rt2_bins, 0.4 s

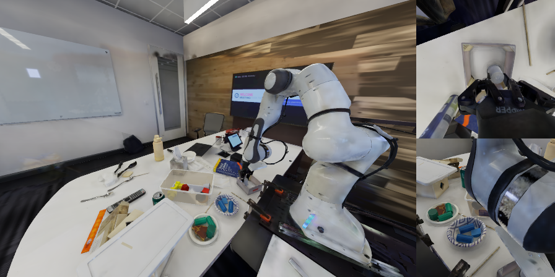R 365 -204 57, -1 2 -100, 40 92 1, 41. Camera 81 547 649, 63 -70 -34, -74 -68 3

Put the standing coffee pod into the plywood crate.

0 129 128 125 129 128 128 250
